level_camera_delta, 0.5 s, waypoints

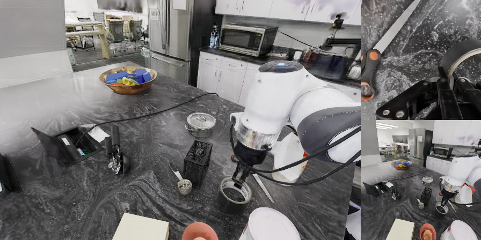R 189 437 323, 1 100 0, -60 0 -80, 8. Camera 483, 2 56 83, 100 -4 0

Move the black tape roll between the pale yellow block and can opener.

R506455498500499500492
